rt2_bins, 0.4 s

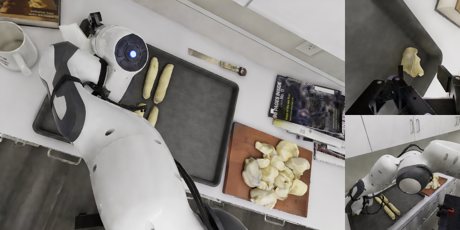R 841 199 43, 55 19 -81, 77 27 58, 54. Camera 449 200 724, 19 -32 -93, -7 -95 32

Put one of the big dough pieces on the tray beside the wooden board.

0 97 103 151 120 133 137 70
